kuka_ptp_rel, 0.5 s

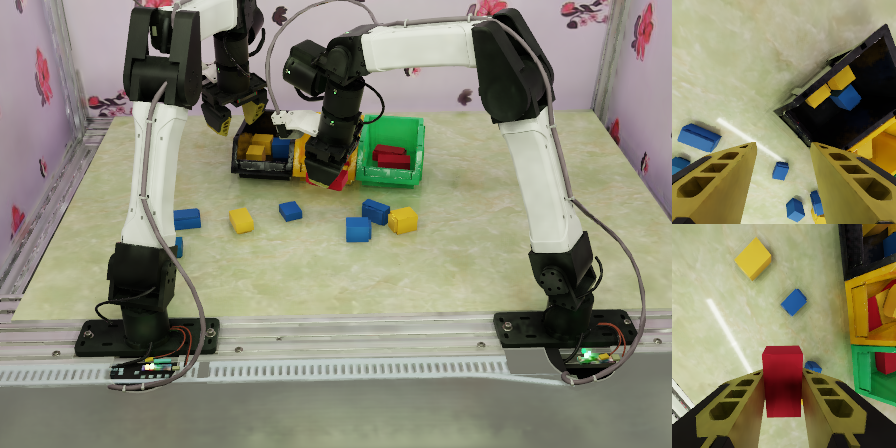R joints 55 112 98 -61 4 -15, 263 41 119, 20 17 -97, 92 -37 12, 31. L joints -16 120 112 -71 -5 -55, 437 205 130, 20 4 -98, 64 -76 10, 52. Camera -835 50 748, 83 -2 -55, -2 -100 0

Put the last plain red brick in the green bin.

R: PTP_REL {A1 -14.76, A2 6.71, A3 5.33, A4 6.32, A5 5.40, A6 -18.95}
R: GRIP(19.6)
L: PTP_REL {A1 8.45, A2 -9.92, A3 -14.70, A4 1.83, A5 13.11, A6 52.90}
L: GRIP(52.8)
